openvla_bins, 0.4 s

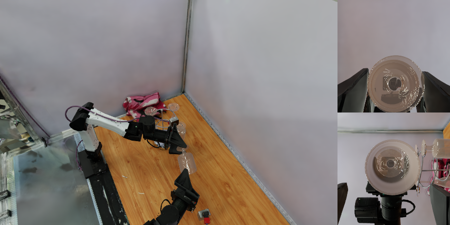R 66 263 855, 56 -62 55, -2 66 75, 93. L 67 157 946, 97 19 -15, 1 -65 -76, 56. Camera 1174, 0 -65 -76

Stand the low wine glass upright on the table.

127 127 133 135 138 144 253 128 128 128 128 128 128 43
